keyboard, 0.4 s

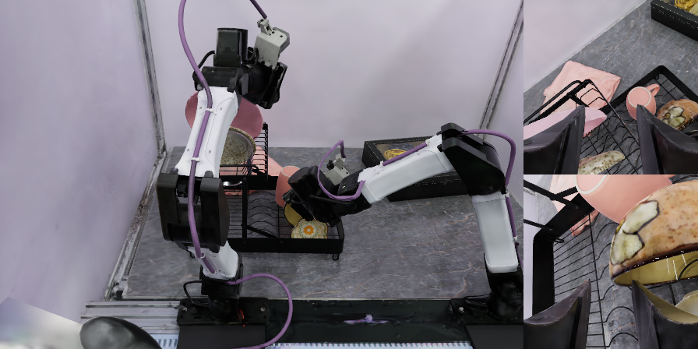R 83 664 894, -17 36 92, 72 68 -14, 36. L 15 381 924, 50 27 82, 79 25 -56, 43. Camera 790, 0 55 83, 100 0 0

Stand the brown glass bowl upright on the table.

R> a2 f5 w12 x1 L> a47 r8 w1 i5 e1 j15 x1
